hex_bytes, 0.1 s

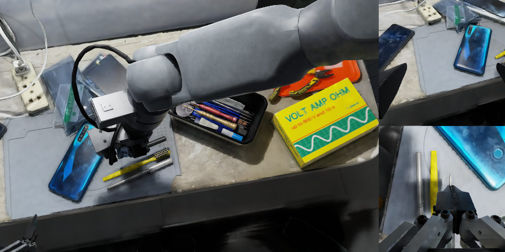R -139 913 263, -31 94 -14, -41 0 91, 2. L -311 808 132, 6 58 81, 100 1 -9, 98. Camera 956, 0 94 34, 100 0 0

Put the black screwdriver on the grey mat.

7F67ED82881680A7E9FFF800800800800800800000
